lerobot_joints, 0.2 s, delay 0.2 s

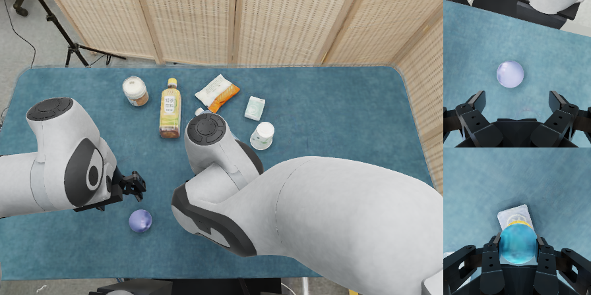R joints 18 12 19 -141 -7 151 137, 378 48 74, -1 0 -100, -65 76 1, 39. L joints 14 -21 -10 -163 -10 126 127, 280 260 139, -26 -9 -96, -35 94 1, 85. Camera 174 5 842, 37 3 -93, 10 -99 1
{"right_j1.pos": 17.8, "right_j2.pos": 11.8, "right_j3.pos": 19.3, "right_j4.pos": -140.8, "right_j5.pos": -7.1, "right_j6.pos": 151.4, "right_j7.pos": 137.3, "right_grip.pos": 46, "left_j1.pos": 14.2, "left_j2.pos": -21.3, "left_j3.pos": -10.2, "left_j4.pos": -163.0, "left_j5.pos": -9.6, "left_j6.pos": 125.9, "left_j7.pos": 126.6, "left_grip.pos": 100}

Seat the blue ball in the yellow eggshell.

{"right_j1.pos": 18.6, "right_j2.pos": 13.8, "right_j3.pos": 18.3, "right_j4.pos": -140.7, "right_j5.pos": -9.0, "right_j6.pos": 153.3, "right_j7.pos": 138.8, "right_grip.pos": 0, "left_j1.pos": 14.2, "left_j2.pos": -21.3, "left_j3.pos": -10.2, "left_j4.pos": -163.0, "left_j5.pos": -9.6, "left_j6.pos": 125.9, "left_j7.pos": 126.6, "left_grip.pos": 100}
